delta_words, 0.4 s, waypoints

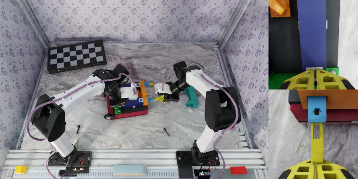R 143 871 451, -55 83 -10, -18 0 98, 0. L -66 836 415, 23 97 5, 16 1 -99, 0. Camera 953, 0 86 50, 100 0 0

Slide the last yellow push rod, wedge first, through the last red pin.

R left 20 up 1 near 2 cw 1 L left 2 down 5 near 1 tipnear 1 tipleft 1
